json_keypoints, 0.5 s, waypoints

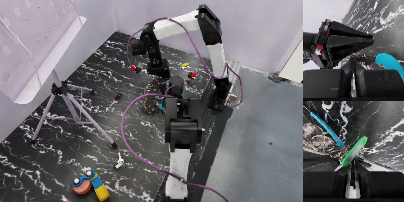R 255 -205 99, -29 10 -95, 38 -90 -21, 8. L 269 -168 118, 50 -83 -23, -45 -2 -89, 2. Camera -4 472 844, 28 -55 -79, -89 -45 0
{"right": {"points": [289.7, -217.1, 213.1, 249.4, -192.5, 101.9, 260.0, -217.6, 96.0]}, "left": {"points": [209.1, -68.3, 146.0, 264.4, -168.5, 108.3, 274.1, -168.1, 127.6]}}

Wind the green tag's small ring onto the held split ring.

{"right": {"points": [268.2, -234.4, 232.3, 259.0, -185.4, 122.4, 266.8, -209.8, 114.1]}, "left": {"points": [201.7, -68.3, 132.2, 250.2, -168.3, 85.8, 260.1, -169.5, 103.1]}}
